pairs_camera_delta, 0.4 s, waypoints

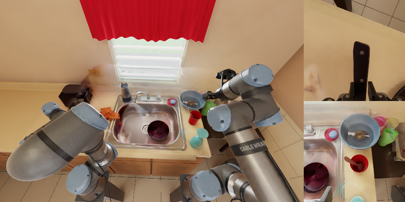R 341 -7 683, 2 24 97, 100 6 -4, 88. L -563 243 896, -1 67 74, -94 24 -23, 23. Camera 911, 1 -67 -74

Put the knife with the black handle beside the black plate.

L: position x=-24 y=+39 z=+25 rotation rx=-0.1 ry=+14.3 rz=+16.1 grip=-23
